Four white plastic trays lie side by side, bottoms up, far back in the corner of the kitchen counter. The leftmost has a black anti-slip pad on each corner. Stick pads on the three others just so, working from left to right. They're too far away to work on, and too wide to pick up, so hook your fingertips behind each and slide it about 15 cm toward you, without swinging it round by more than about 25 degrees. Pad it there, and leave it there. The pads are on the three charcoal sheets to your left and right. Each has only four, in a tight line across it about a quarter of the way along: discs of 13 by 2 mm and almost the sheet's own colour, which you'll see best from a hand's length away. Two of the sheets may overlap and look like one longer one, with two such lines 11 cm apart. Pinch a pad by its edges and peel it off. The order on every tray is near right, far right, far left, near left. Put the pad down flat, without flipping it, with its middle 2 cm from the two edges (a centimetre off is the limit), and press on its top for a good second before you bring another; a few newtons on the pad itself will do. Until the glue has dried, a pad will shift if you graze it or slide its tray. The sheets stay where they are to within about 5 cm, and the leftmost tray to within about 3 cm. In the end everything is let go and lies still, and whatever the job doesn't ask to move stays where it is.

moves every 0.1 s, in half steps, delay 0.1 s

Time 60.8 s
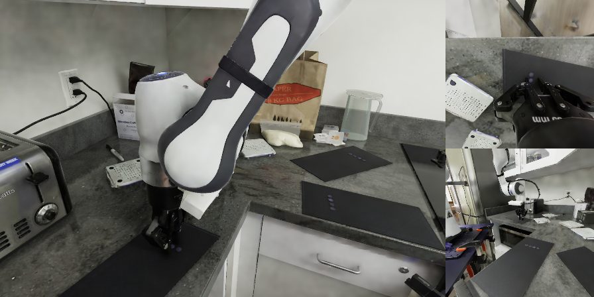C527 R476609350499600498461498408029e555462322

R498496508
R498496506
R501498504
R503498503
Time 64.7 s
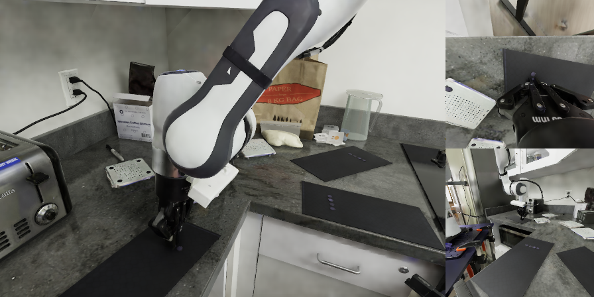C527 R477609352492598485460483410011e562466329

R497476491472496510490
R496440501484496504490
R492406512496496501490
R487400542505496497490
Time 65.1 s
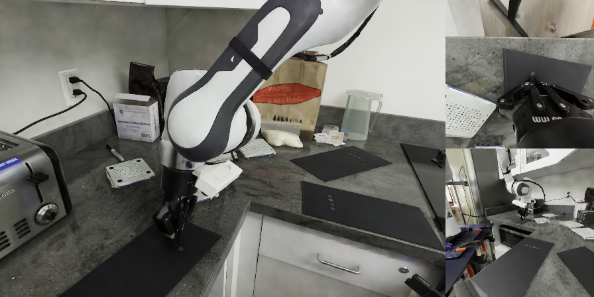C527 R477606352489597477460474412011e567467332

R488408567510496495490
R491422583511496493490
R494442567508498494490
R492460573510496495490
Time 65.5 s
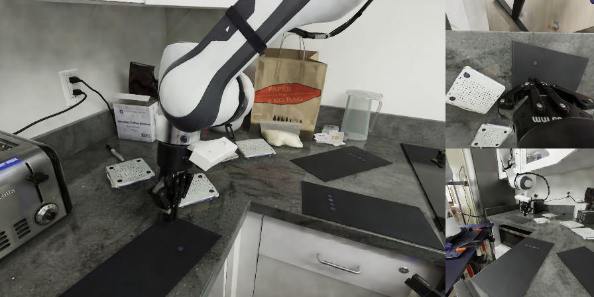C527 R474597362490598481459479411011e567465330

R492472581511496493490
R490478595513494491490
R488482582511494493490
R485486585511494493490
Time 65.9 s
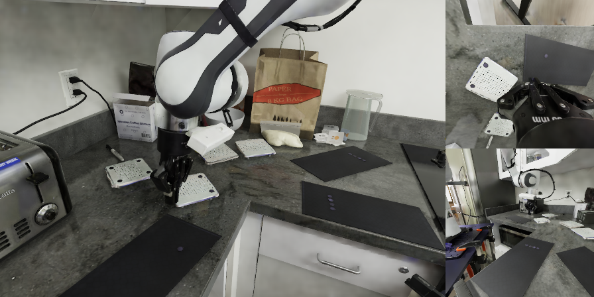C527 R474595373493599488459486410011e565466330

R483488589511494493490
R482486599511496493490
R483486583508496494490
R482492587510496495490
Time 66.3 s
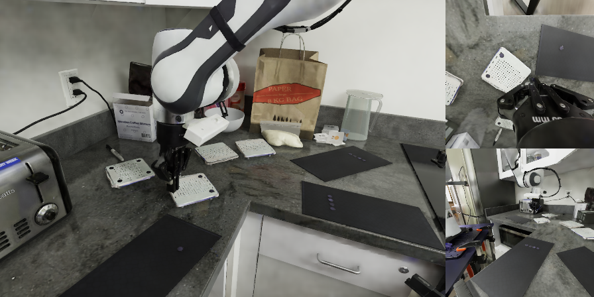C527 R472595385496600493459492409011e561471332

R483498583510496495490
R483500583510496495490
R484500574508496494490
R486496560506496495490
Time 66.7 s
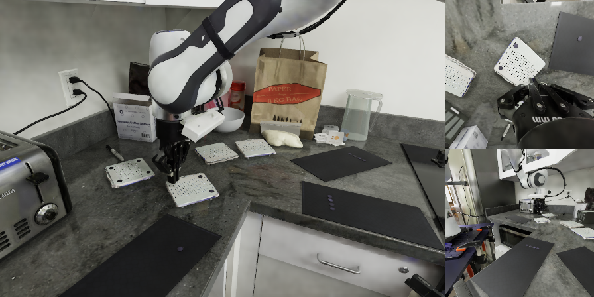C527 R471597394498600498459498409011e558475334

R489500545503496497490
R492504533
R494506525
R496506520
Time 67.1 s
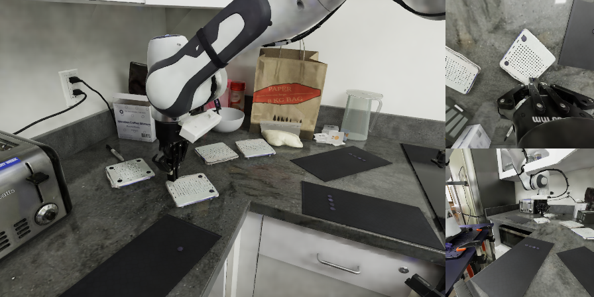C527 R470600400499600501458500409011e556479335

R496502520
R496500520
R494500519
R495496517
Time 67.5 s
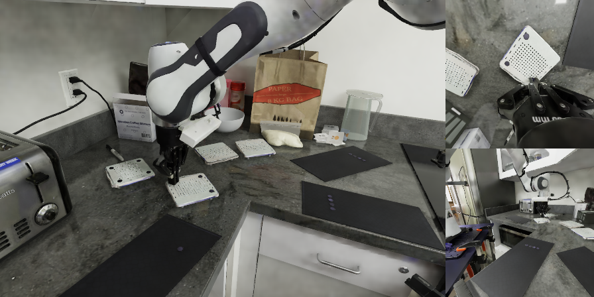C527 R470604401499600500458500409011e555482336

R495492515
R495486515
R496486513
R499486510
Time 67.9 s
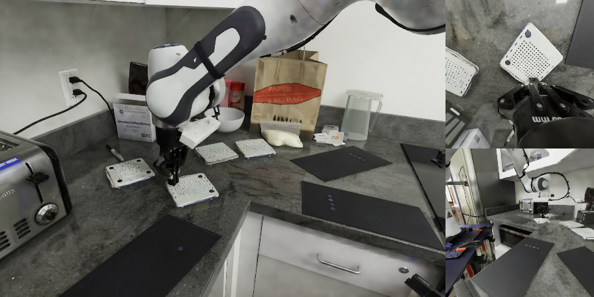C527 R469604402499600501459500409011e554484337

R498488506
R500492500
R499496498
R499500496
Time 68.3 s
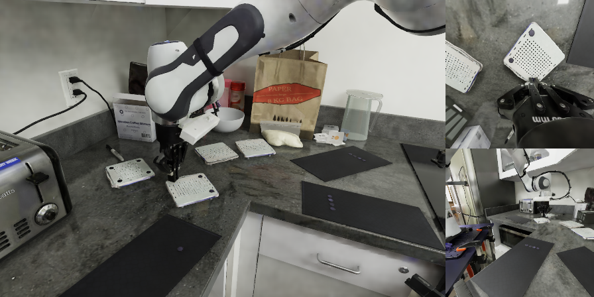C527 R469602403500600501460501408011e554484337

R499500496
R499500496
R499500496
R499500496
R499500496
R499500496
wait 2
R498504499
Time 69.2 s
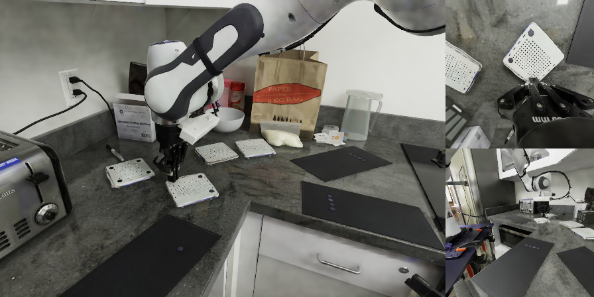C527 R469603403500600501460500408011e554484337

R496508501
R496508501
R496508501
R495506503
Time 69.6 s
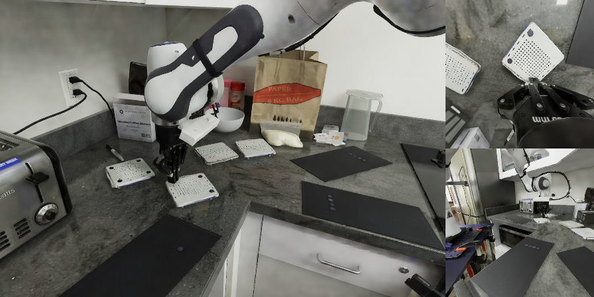C527 R469604403500600500460500408011e554484337

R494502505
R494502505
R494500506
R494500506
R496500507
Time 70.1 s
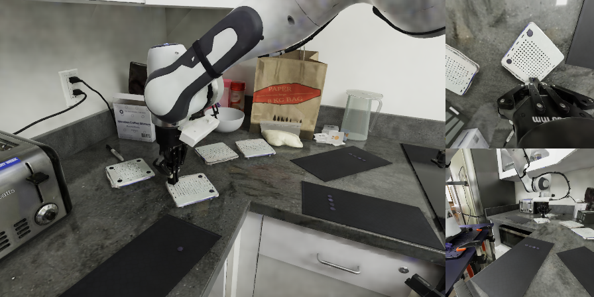C527 R469604402500600500460500408011e554485337

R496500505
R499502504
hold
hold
